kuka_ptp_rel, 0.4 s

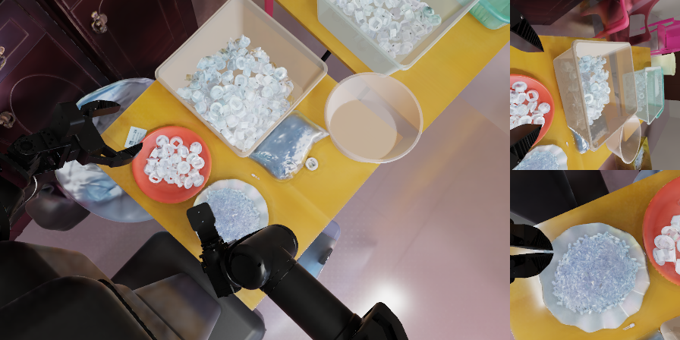R joints -48 -19 96 -102 -96 63 -53, 182 13 63, 4 10 -99, 92 -38 0, 3. L joints 55 8 27 -135 9 22 -30, 256 338 194, 78 -21 -59, -27 -96 -1, 94. Camera 238 -30 1071, 13 12 -98, 67 -74 0

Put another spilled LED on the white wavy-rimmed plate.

R: PTP_REL {A1 1.04, A2 4.39, A3 -3.05, A4 6.75, A5 8.22, A6 -1.97, A7 7.59}
R: GRIP(0.0)
